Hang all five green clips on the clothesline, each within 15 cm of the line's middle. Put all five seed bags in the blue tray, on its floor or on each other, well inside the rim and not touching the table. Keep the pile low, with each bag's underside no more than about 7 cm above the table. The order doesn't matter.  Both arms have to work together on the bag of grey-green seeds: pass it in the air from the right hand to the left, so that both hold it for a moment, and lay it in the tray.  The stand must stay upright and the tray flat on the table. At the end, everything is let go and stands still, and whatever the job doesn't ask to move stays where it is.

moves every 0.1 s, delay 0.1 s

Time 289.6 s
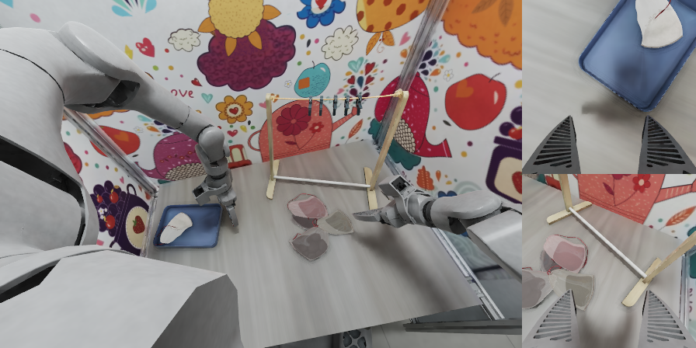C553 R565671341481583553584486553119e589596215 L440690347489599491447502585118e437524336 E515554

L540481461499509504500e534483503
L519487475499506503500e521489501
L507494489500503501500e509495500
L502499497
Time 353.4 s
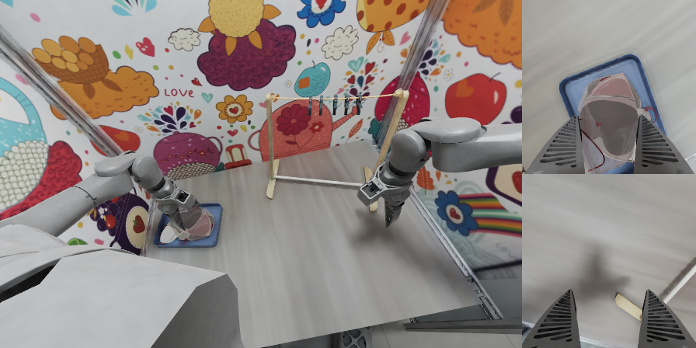C553 R568674336502600503456498590118e618554275 L397687345502600500464501407099e383554276 E515555

L495500500
L501500502
L502500504
L502500504
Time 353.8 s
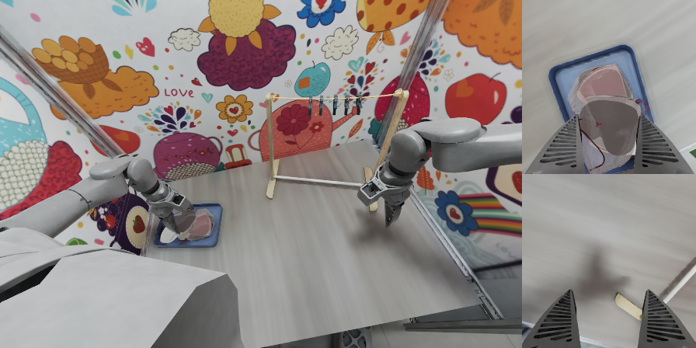C553 R568674336502600503456498590118e618554275 L393687343500600500467500406099e383553274 E515555

L501500505
L501500503
hold
hold
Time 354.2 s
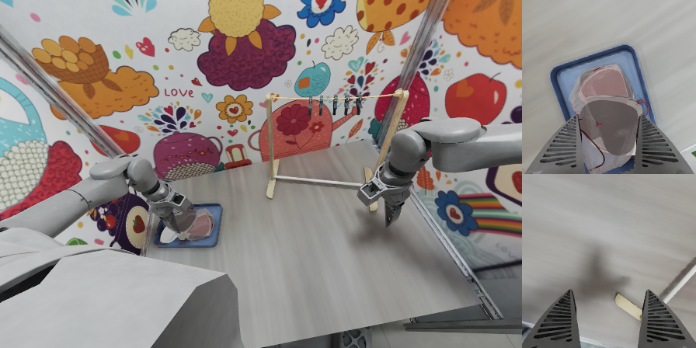C553 R568674336502600503456498590118e618554275 L393687344500600501467501406099e383553275 E515555

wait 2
L500505501
L500512502
L500511502
L501510504e503502509
L501513502500500499500e504502511
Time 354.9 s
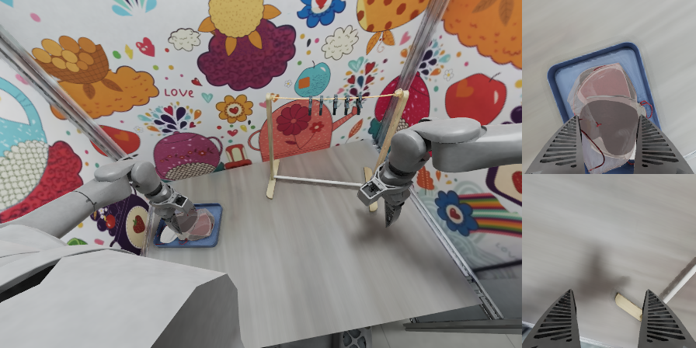C553 R568674336502600503456498590118e618554275 L393691344500600501466500406099e384555276 E515555

L498508505
L500503505
L501501502
L500501500500500500516
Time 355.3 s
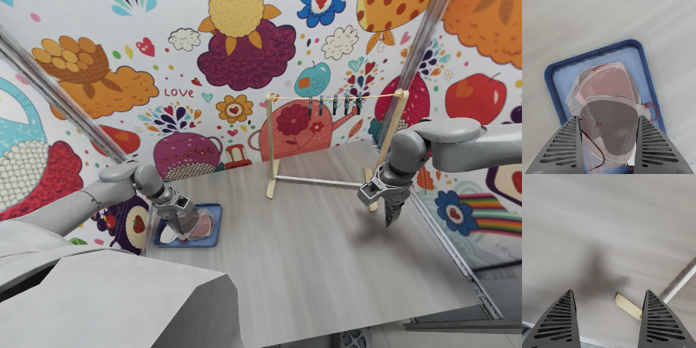C553 R568674336502600503456498590118e618554275 L393694345501600501467501406099e385556278 E515555

L500501499499500500516
L500501499499500500511
hold
L499500497
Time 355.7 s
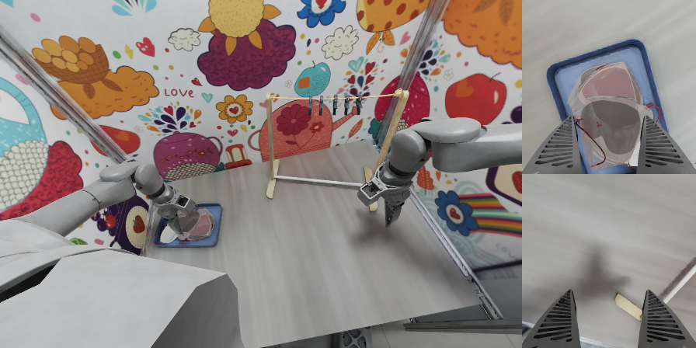C553 R568674336502600503456498590118e618554275 L394694346501600501467501406113e385556279 E515555

L499500497
L499500498
L500494499
L500488500
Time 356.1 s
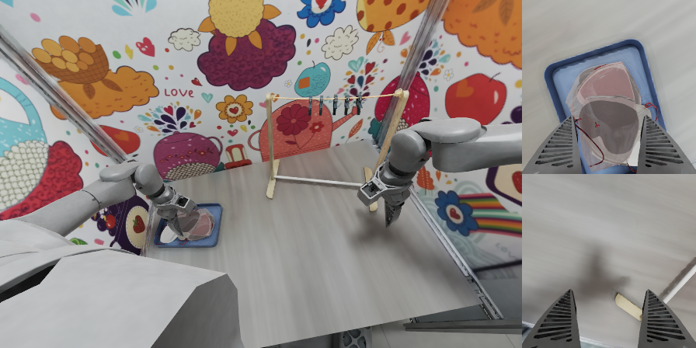C553 R568674336502600503456498590118e618554275 L393694345501600500467501406113e385556279 E515555

L500486498
L499486497
L499486496
L499487497500500500507
